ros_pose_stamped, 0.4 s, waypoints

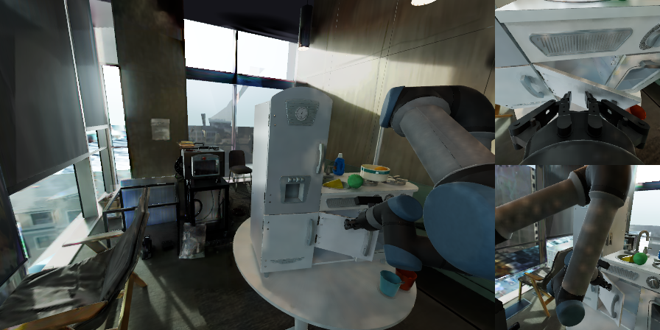R 503 -209 334, 69 -28 -67, -38 -93 0, 30. Camera 49 492 754, 88 -41 -23, -41 -91 3
pose: {position: {x: 0.5030, y: -0.2087, z: 0.3340}, orientation: {x: 0.897, y: -0.176, z: 0.399, w: 0.077}}
gripper: {position: 0.0301}

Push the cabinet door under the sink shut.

pose: {position: {x: 0.5519, y: -0.2532, z: 0.3316}, orientation: {x: 0.889, y: -0.096, z: 0.446, w: 0.048}}
gripper: {position: 0.0302}
